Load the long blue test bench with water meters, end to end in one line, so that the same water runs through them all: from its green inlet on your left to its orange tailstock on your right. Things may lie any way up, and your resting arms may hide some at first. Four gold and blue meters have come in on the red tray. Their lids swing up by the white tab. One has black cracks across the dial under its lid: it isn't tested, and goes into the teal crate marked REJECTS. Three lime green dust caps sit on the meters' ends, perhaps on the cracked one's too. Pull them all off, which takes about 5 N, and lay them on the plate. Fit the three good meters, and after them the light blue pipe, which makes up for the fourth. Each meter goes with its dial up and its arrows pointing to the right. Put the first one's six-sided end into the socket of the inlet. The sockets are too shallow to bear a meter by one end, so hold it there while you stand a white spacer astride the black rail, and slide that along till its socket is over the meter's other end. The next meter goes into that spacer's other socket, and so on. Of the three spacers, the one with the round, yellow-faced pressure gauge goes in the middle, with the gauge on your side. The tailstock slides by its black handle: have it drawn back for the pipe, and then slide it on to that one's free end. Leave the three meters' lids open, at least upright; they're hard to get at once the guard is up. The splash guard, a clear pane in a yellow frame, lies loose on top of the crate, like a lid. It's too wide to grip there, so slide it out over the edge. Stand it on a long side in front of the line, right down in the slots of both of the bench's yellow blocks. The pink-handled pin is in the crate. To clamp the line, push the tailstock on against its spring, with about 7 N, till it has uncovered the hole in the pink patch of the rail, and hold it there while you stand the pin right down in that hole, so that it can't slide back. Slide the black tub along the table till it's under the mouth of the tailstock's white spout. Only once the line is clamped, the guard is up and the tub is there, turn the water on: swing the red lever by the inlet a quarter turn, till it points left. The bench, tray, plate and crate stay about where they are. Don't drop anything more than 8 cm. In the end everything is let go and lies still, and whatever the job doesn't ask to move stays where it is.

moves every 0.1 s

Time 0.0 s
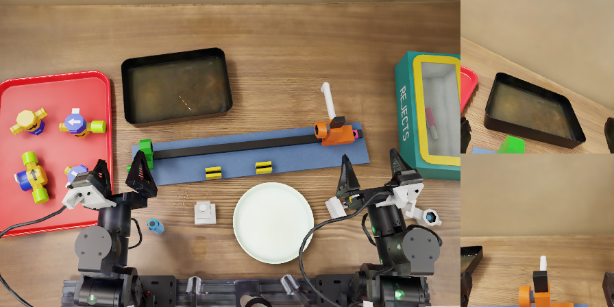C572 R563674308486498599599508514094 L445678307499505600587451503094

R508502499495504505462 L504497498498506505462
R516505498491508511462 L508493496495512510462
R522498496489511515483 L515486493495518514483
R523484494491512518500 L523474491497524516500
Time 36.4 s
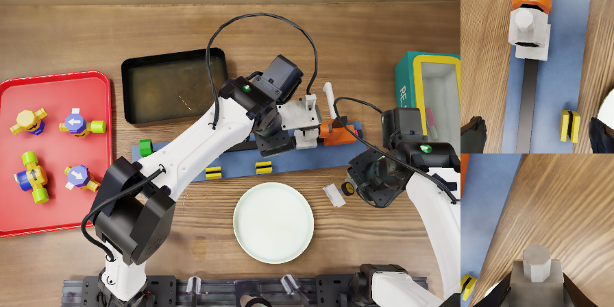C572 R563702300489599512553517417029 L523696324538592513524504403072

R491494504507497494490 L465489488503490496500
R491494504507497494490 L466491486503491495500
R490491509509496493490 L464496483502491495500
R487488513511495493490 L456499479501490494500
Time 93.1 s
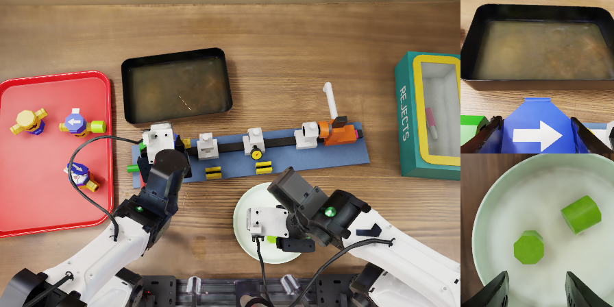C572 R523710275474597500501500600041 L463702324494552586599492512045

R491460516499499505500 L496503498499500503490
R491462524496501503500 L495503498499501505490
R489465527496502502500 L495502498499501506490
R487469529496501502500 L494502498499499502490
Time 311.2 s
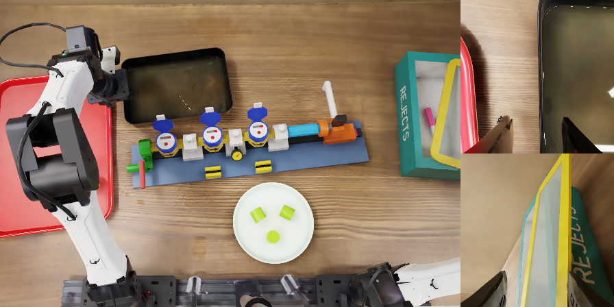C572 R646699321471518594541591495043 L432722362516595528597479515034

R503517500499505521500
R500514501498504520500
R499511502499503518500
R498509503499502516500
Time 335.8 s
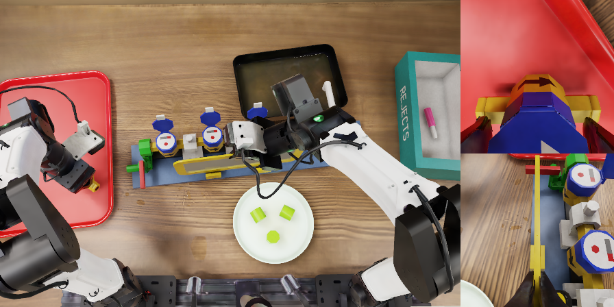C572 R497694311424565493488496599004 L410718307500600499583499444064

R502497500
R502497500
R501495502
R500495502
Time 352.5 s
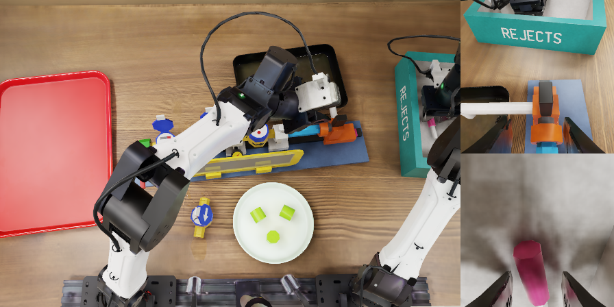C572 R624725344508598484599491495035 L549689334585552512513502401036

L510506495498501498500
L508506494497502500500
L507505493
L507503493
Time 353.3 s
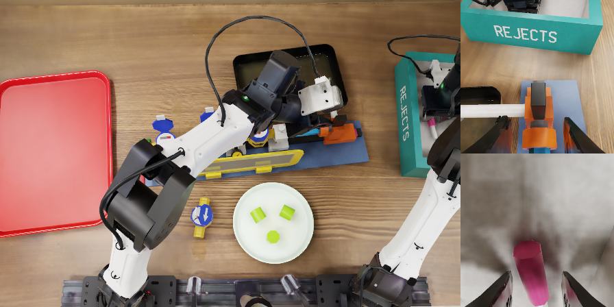C572 R624725344508598484599491495035 L551691333585552509511499401036

L503496501
L502495502
L502495502
L501496501
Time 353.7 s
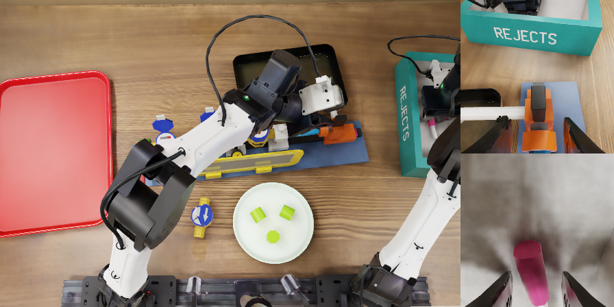C572 R624725344508598484599491495035 L551691333585552509511499401036

L501498501
hold
hold
hold
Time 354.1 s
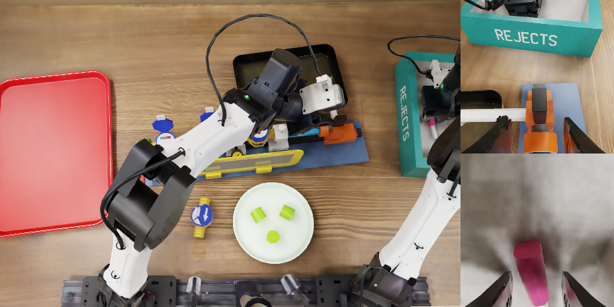C572 R624725344508598484599491495035 L552690333585552509511500401036

hold
hold
R500500500500500500473
R500500500500500500472
R500499500500500500488
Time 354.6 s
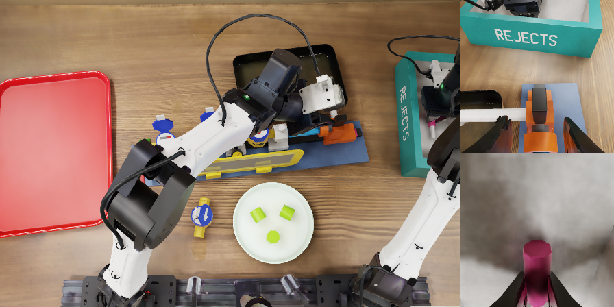C572 R624725344508598484599491495016 L552690333585552509511500401036

R500500500500500501493
R499500500500500501493
R500500501500500500493
R502490500505501500490 L505510502501498500500
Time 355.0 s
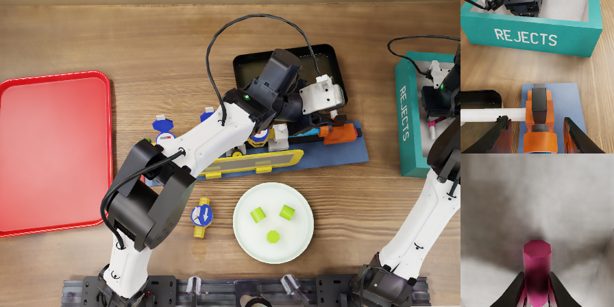C572 R624725344508598484599491495015 L552690333585551509511500401036

R503480500509502500490 L511520504
R502466499513502500490 L516516507502497500500
R503455502517501499490 L516510509502497500500
R505451506518501498490 L515496512505497498500
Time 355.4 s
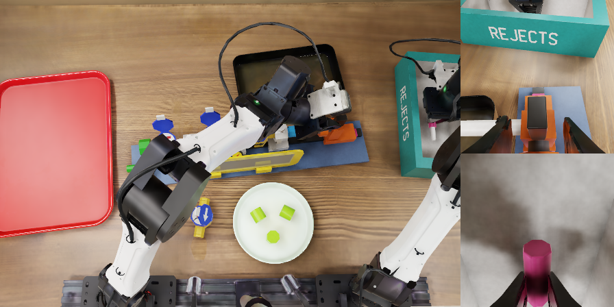C572 R623720343508599492599492493015 L557695333586550509511500401036

R505453506516500498490 L510494510504497498500
R503463505513499499490 L504502505501498500500
R502470503510498500490 L502510502
R503473502509498500490 L501511501499498502500
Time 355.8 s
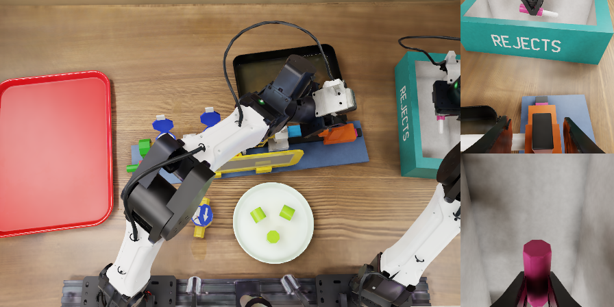C572 R623712343508600501599492492015 L560695334586550510511501401036

R504474503509499499490 L501509501
R504474503509499498490 L500507501
R504475503509499498490 L500507501500499501500
R504475503509499498490 L499509501
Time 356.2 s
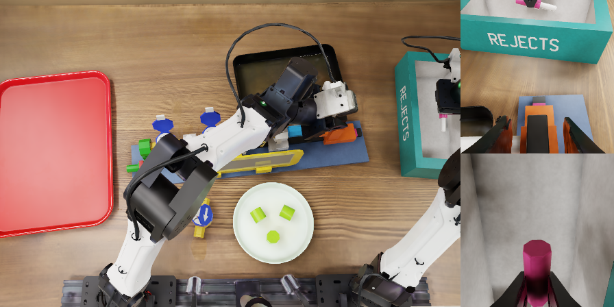C572 R623708344508600505599492492015 L560697334586550509510500401036

R505475503509499499490 L499510500
R505477503508499499490 L499508500499499501500
R504480503507499499490 L499506500
R504483503506499498490 L498506501
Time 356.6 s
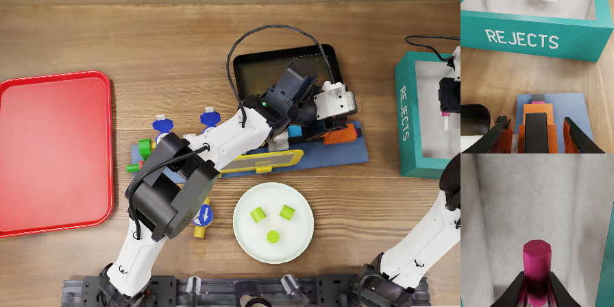C572 R623706344508599508599493492015 L561698333586550509510500401036

R504484503505499498490 L498505501
R504484502505499498490 L498504501
R504483503505499498490 L498504501
R503485502505499499490 L498504500
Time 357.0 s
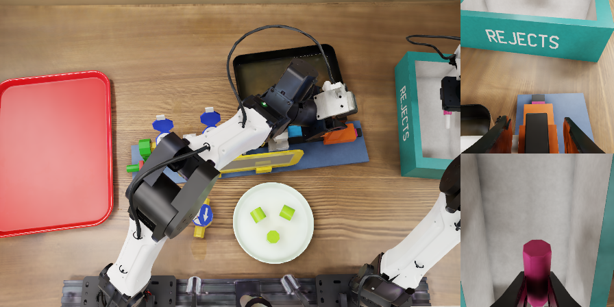C572 R623704344509599511599492492015 L561698334586550509510500401036

R503491502503500499490 L498504500
R501497501 L498505500
L498505500
L498505499
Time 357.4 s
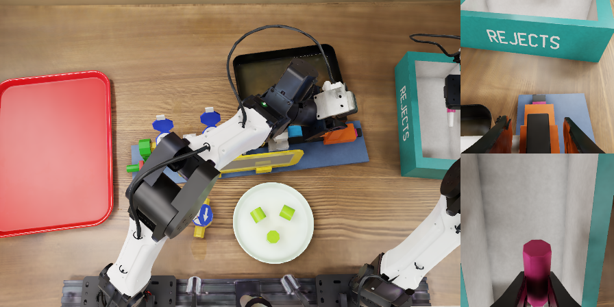C572 R624702344510599513599491492015 L561698334586550509511500401036

L498504499
L499503499
hold
hold
hold
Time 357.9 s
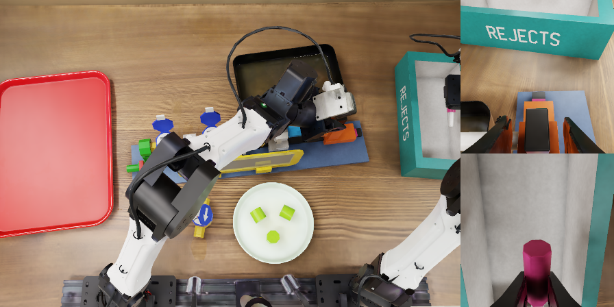C572 R624702344510599513599491492015 L560699334586551509511499401036

L500500500500500500470
L500500500500500500470
L500500500500500500489
L500500500500500500493
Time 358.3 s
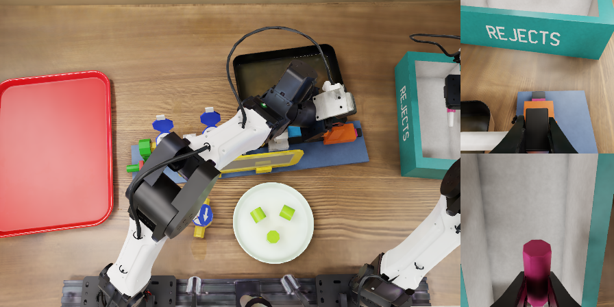C572 R624702344510599513599491492015 L560699334586551509511499401014

L500500500500500500493
L500500500500500500493
R492495499507497503490 L496500501
R484488498514493505490 L492500502
R475481495518490507490 L490500501500499500490
R473472496521488508490 L489501498
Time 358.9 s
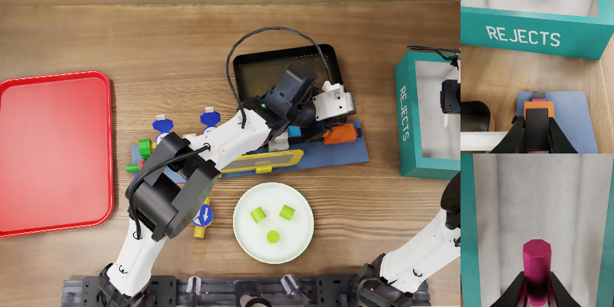C572 R620700344506596527600495496015 L560699334586550510512500401014

R470474497522487508490 L489501498
R468480496521486509490 L490501498
R465485495520486510490 L491500499
R465486495520486510490 L491501498
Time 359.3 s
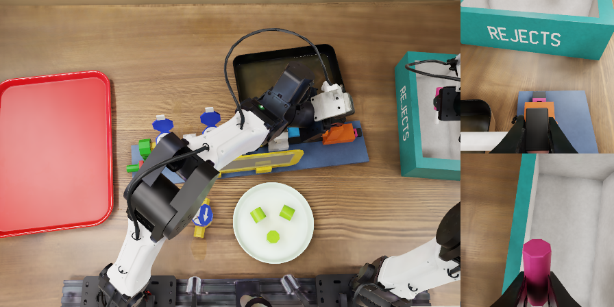C572 R613695343497588547600500505015 L560699333586550510512500401014

R464485495521486510490 L492500499
R463485495521485510490 L494500499
R463486495522485510490 L496499500
R462487495522485510490 L497499500
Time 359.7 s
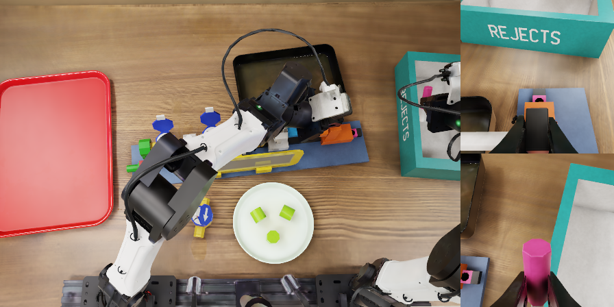C572 R602691342483572567598504520015 L558699333586550510512500401014

R461489493521486511490 L498499500
R461490492520487511490 L498499500
R457491492519486512490
R452493492518484513490
